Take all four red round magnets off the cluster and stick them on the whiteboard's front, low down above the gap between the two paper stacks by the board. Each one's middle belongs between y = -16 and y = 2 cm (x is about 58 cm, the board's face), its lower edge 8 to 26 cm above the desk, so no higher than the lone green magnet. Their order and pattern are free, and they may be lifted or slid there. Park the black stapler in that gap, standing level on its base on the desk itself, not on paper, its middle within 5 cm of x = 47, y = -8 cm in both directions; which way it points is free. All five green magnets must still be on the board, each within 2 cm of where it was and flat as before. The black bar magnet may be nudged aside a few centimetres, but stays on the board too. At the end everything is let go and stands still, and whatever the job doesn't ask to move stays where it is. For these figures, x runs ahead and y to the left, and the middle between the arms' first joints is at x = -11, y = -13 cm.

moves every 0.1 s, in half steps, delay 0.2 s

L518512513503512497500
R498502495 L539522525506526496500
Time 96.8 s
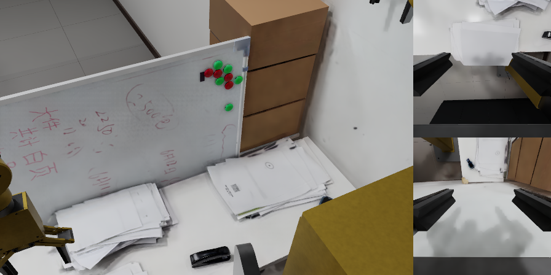C546 R607619468500600501459499591091e611564414 L414695342501600500592499539092e391650303

R498502495 L563536535511538494500e502508490
L582548546515548491500e506516487
L581552544514550493500
L587554544514552493500
L591554546515554491500
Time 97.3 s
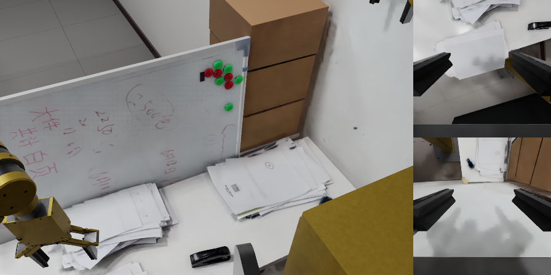C546 R607619468500600501459499591091e611564414 L427703352508599510599492508092e392653301

L591552546513554491500
L592552544513552491500
L589554545515552491500
L591554546515552491500
L590554543512550492500e542530519
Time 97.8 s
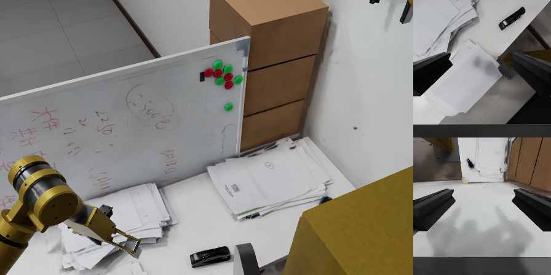C546 R607619468500600501459499591091e611564414 L450716367522596519589488456092e399661302

L592554544513552491500e545528523
L593558542513552491500
L589564541513550491500
L590568539515552491500
L579568529512546492500
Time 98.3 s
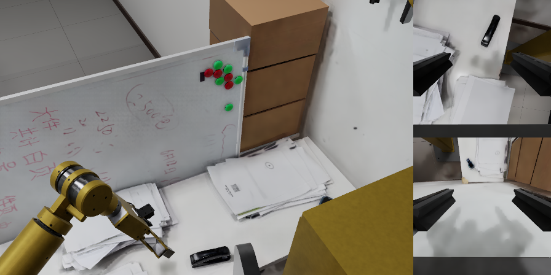C546 R607619468500600501459499591091e611564414 L472731380538591517556493417092e409667306

L567566522510538493500
L549552513507526494500
L535540505504516495500
L522520501501510498500
L511504496
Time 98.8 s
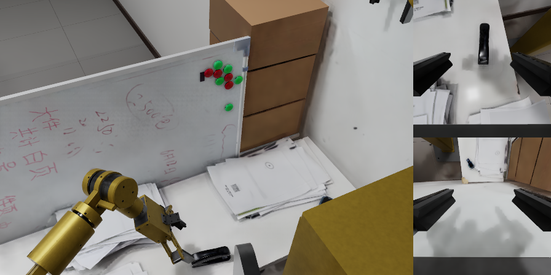C546 R607619468500600501459499591091e611564414 L488749387548587512522501402092e418670312

L507498499
L507498499
L507500499
L507500499
L503498499
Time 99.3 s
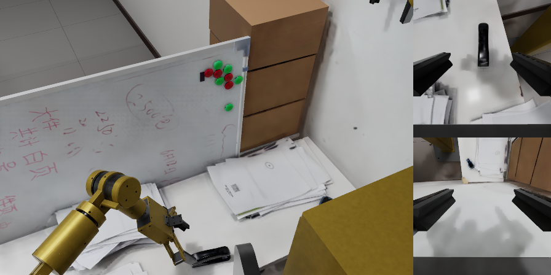C546 R607619468500600501459499591091e611564414 L489750387548587510521500402092e420670313

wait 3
L515516500500500500485
L530530501500500500485
L541542501501502498474
L546552501500502500485
L539554500500500500485
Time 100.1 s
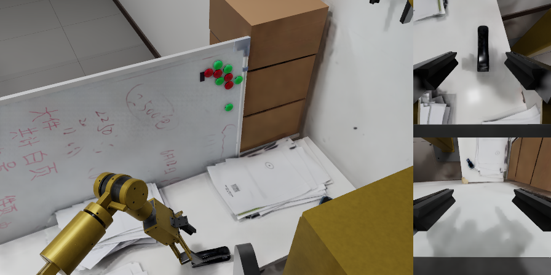C546 R607619468500600501459499591091e611564414 L493753387549587511520500402074e423671314

L535550501498500499493
L525540498498500499492
L522528501
L511516501500500500476
L504504500500500500477
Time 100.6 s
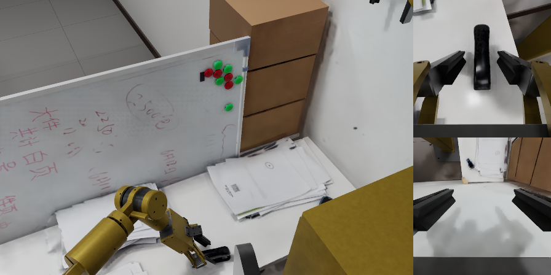C546 R607619468500600501459499591091e611564414 L501766388549587510520500402054e431674315

L500500500500500500475
L501502498500500500490
L501502498500500500492
L500502500500500500492
L500500500500500500492
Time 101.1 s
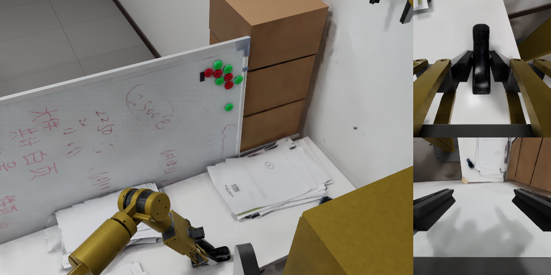C546 R607619468500600501459499591091e611564414 L502767388549586511520501402028e432674316

hold
L498482504
L496462509
L490450537500484500490
L484442563500468500490
L486462575502458501490
L484484583502452501490
L483496580500450500490
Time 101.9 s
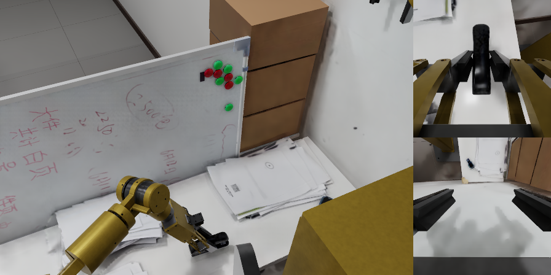C546 R607619468500600501459499591091e611564414 L499757399545587520541500409028e432673318

L485496581500450500490
L488496580500450500490
L488496580501450498490
L487500582503450499490
L488506578500452500490
